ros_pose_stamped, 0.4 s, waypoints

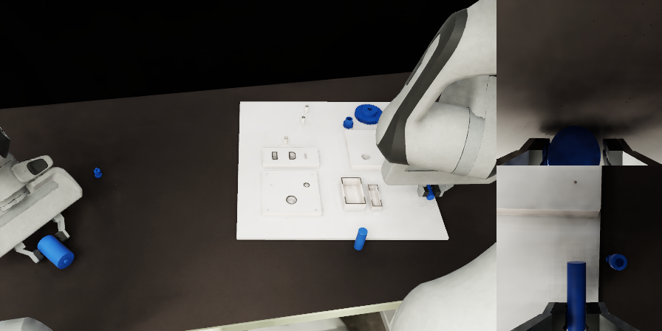R 416 -392 40, 1 0 -100, -8 -100 0, 13. L 382 307 18, -44 -45 -77, 71 -70 0, 40. Camera -107 5 716, 68 -7 -73, -10 -99 0
right_pose: {position: {x: 0.4160, y: -0.3921, z: 0.0400}, orientation: {x: -0.999, y: 0.040, z: -0.003, w: 0.001}}
right_gripper: {position: 0.0132}
left_pose: {position: {x: 0.3819, y: 0.3071, z: 0.0183}, orientation: {x: 0.868, y: 0.365, z: -0.311, w: 0.130}}
left_gripper: {position: 0.0403}

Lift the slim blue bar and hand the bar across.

right_pose: {position: {x: 0.4308, y: -0.3127, z: 0.0902}, orientation: {x: -0.998, y: -0.069, z: 0.000, w: 0.001}}
right_gripper: {position: 0.0000}
left_pose: {position: {x: 0.3847, y: 0.3109, z: 0.0375}, orientation: {x: 0.868, y: 0.364, z: -0.310, w: 0.130}}
left_gripper: {position: 0.0404}
